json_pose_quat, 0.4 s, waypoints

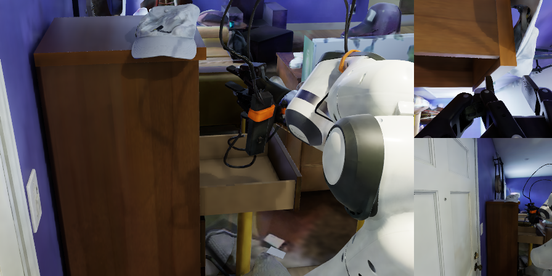R 520 212 342, 61 77 16, -18 -7 98, 39. Camera -639 126 749, 89 11 -44, 12 -99 0
{"arm": {"position": [0.520, 0.212, 0.342], "rotation": [0.288, 0.182, 0.620, 0.707], "gripper": 0.039}}

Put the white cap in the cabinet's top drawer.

{"arm": {"position": [0.449, 0.287, 0.380], "rotation": [0.330, 0.198, 0.614, 0.690], "gripper": 0.040}}
